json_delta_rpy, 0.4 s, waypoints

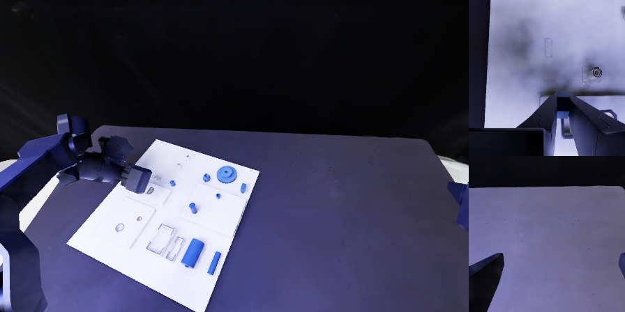R 354 -253 274, 77 -2 -64, -2 -100 0, 86. L 483 410 47, 43 -19 -88, -31 -95 6, 7. Camera 178 94 543, 62 6 -78, 8 -100 -2

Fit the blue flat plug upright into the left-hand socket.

{"right": {"position": {"x": 0.1, "y": 0.0, "z": 0.1}}, "left": {"position": {"x": -34.1, "y": 2.6, "z": 0.3}, "rotation": {"roll": -2.1, "pitch": 1.6, "yaw": 0.5}, "grip": 0.00}}
